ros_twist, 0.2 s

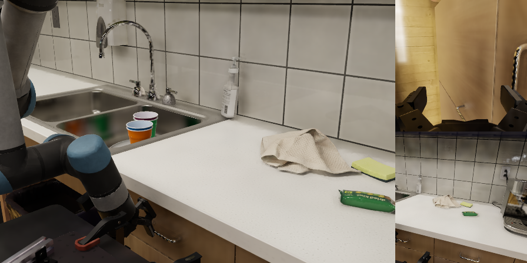R 236 -421 -125, 36 0 -93, 93 0 36, 85. Camera -258 -1106 429, 68 67 -31, 70 -71 0

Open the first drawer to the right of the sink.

twist: {linear: {x: 0.054, y: -0.002, z: -0.005}, angular: {x: 0.02, y: -0.47, z: 0.00}}
gripper: {position: 0.085}
